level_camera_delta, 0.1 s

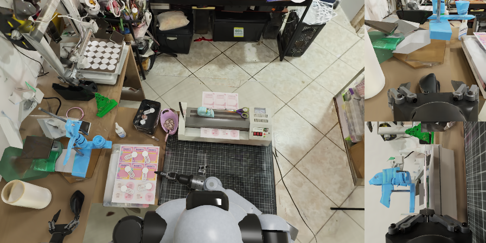R -154 1198 311, -97 0 25, 0 100 0, 2. L -544 1170 129, -4 51 86, 100 0 5, 85. Camera 1273, -2 89 45, 100 2 0

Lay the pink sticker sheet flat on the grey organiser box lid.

R497501501500499500498 L500500500500500500501
